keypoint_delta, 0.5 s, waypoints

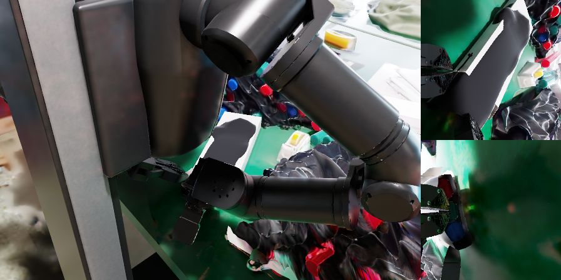R -7 685 781, 1 69 73, -92 -28 28, 0. L -71 692 840, 77 55 33, 40 -1 -92, 1. Camera 716, 0 57 82, 100 0 0

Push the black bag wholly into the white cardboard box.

R505494514502496504502496504 L500500501498500503502500495
